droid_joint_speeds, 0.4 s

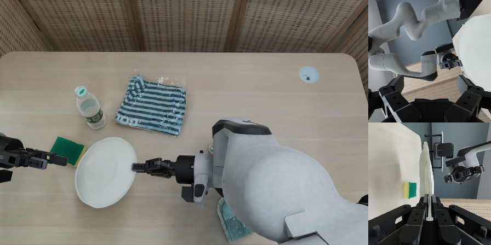R joints 47 11 -36 -158 109 99 62, 356 33 160, 16 97 -17, 6 16 98, 5. L joints 11 22 19 -126 -52 61 -137, 365 222 250, -30 -95 2, 29 -11 -95, 85. Camera 186 -66 896, 37 -4 -93, -9 -100 1

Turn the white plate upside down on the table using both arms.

[0.01, 0.30, 0.11, 0.11, 0.19, -0.02, -0.09, 0.78, -0.13, -0.06, -0.04, 0.29, 0.47, 0.36, 0.43, 0.00]
